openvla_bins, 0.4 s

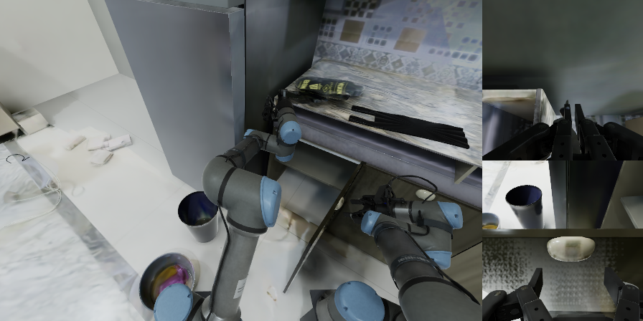R 441 195 859, -58 11 81, 64 -56 54, 72. L 186 -315 997, -1 -71 70, -1 -70 -71, 7. Camera 1410, -2 -70 -72

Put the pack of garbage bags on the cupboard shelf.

128 128 128 128 128 128 209 115 141 113 128 128 128 1
